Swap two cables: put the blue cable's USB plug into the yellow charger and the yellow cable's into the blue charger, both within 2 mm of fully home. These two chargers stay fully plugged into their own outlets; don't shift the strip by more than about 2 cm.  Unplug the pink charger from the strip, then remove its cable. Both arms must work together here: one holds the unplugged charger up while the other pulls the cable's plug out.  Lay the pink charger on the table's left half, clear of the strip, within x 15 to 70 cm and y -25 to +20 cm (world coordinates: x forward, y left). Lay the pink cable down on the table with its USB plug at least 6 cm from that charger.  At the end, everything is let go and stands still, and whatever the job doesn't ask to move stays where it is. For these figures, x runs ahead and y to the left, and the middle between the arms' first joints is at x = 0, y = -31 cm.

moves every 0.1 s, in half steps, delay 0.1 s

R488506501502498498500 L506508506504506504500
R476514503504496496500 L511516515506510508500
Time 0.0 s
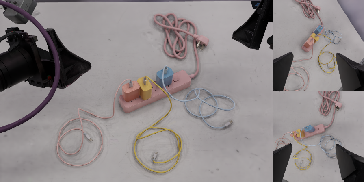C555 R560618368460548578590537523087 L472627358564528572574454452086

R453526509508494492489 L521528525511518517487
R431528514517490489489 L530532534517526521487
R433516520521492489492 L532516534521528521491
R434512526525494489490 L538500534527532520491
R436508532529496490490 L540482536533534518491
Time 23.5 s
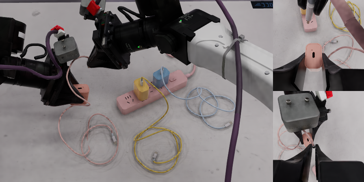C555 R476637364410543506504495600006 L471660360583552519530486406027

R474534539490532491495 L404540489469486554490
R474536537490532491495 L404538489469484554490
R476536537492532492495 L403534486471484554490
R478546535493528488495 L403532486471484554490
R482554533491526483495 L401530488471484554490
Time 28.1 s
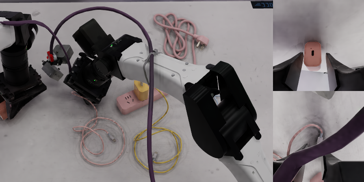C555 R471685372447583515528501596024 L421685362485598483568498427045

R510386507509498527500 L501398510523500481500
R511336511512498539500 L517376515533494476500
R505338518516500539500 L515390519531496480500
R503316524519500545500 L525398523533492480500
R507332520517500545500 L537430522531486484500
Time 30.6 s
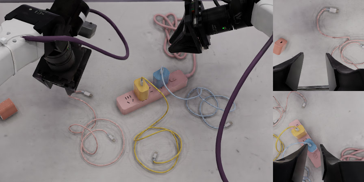C555 R523648388410543505506501600024 L459661365493593535595517473042

R539540478497468518500 L566446538547468491500
R518552465495470516500 L568444538549466489500
R492540459497472514500 L560442543547466489500
R482526465499476514500 L567438548551462487500
R480512473501482514500 L575436552555458485500
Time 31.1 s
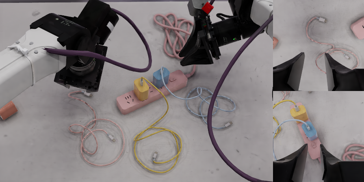C555 R530663388409540490490503599024 L470659365487587547597520489041

R481490479503488514500 L589434555559454485500
R485478483501492514500 L595442553559452485500
R487470487501496512500 L593446551557450485500
R487470489499498512500 L585446547557448485500
R487472489497498512500 L576446542555448487495
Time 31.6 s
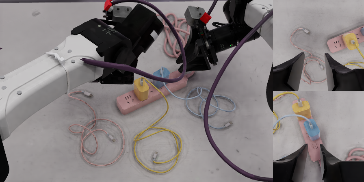C555 R529666387410540485484501599024 L488653369479574564598516513041

R487472489497498512500 L566448538553448487495
R489474489497500510500 L540456530543458490500
R490480493498500508500 L526470528532468494500
R496486496 L517478525526476495500
R498490496 L520480529522482495500
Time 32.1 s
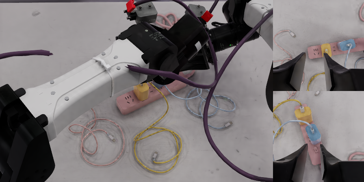C555 R528664386408535484483501599024 L501651372468562571593507535036

R500494498 L523484525520486497500
R502494500 L521484519518490497500
R502496500 L517484519516492499500
R502496500 L513484517516494497500
R502496500 L513482521516494497500
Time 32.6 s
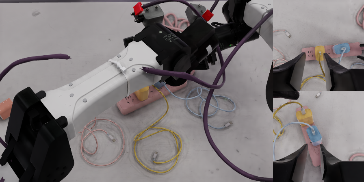C555 R527663385407534483483502599024 L505653374464560572591506540036

R502496500 L513486521514494497500
R502496500 L515488523514494497500
R502496500 L511486519514496497500
R502496500 L505482514514496499500
L503474512514496497500
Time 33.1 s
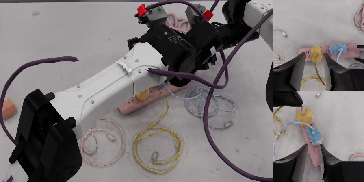C555 R527663385407534483483502599024 L506655375464560572591506541036

L503474512514496497500
L503474514514496497500
L503474514514496497500
L503476512512498497500
R502504500 L505478510510498497500
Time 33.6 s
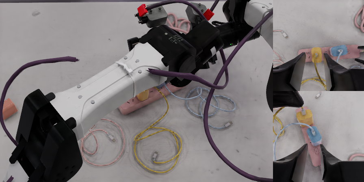C555 R527662385407534484483501599024 L506654376463558573591506542036

R502504500 L506482508508500496500
R502506500 L506484506506500496500
R502504500 L504490504
R502506500 L502494502
R502504500 L500494500
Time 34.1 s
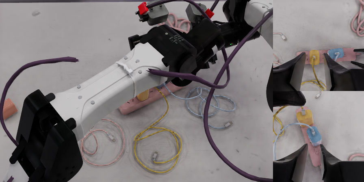C555 R527662385407534484483501599024 L507653377463555575590503543036

R502504500 L500496500
R500504500 L500496498
R500504500 L498496498
R500504500 L498496498
R500504500 L498496498
R500504500 L498496498
L498496498
L498496498
L500496498
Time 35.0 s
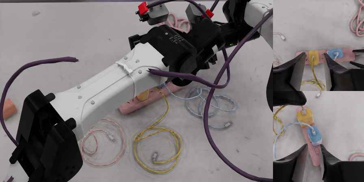C555 R527663385408535484483501599024 L507652377463555575590502543036

hold
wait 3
R492504500500496500500 L496512494492502498500
R484506497500492500500 L493524490488506495500
R474510497500488500500 L491544487486506493495
R466516494500486500500 L495558490488506493495
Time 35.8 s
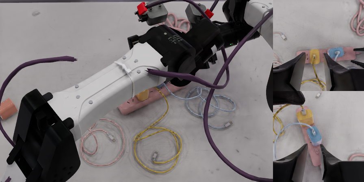C555 R527662385408535483482500598024 L506653376464557574591503542035

R466528492496486500500 L506560498492504492500
R471534488492490500500 L508562506494502494500
R476530493494492500500 L508556508496502494500
R482526495496496500500 L506548508
R484524497 L502544508
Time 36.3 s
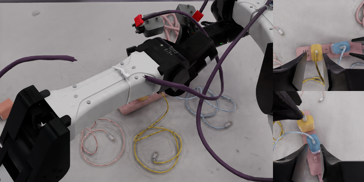C555 R522663384409535478476499597024 L506661374466560573592503540031

R484526497496498500495 L502534508498500496493
R484526495494498500495 L502532508498500498493
R482522495 L500532508496500498495
R482520495 L500536506
R486520497 L498536504
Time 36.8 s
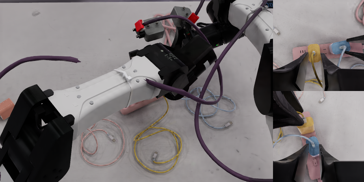C555 R519664384409535477475499597019 L507663375468559574592501539025

R490516497 L496536502
R494510500 L496532502
R496510500 L494534502494500502500
R496510498 L494532502494500502500
R496510498 L494532502494500502500
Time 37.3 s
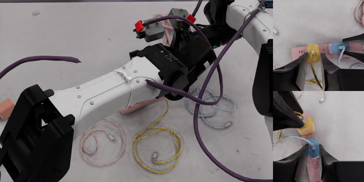C555 R518665384409535476475500597019 L507664375468559574592501539025

R496508498 L494528502
R496508498 L496522504
R496508498 L496518504
R498508500 L498514502
R498508500 L498512500
